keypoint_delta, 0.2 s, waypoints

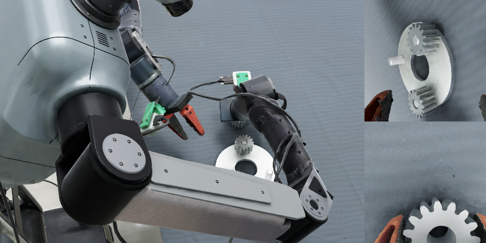R 136 1030 756, -2 91 42, 100 -1 6, 42. L 22 959 666, 60 65 -47, -57 76 31, 57. Camera 1049, 0 81 59, 100 0 0

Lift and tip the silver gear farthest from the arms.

R500484499542501503458501498 L500500500497503501502497498
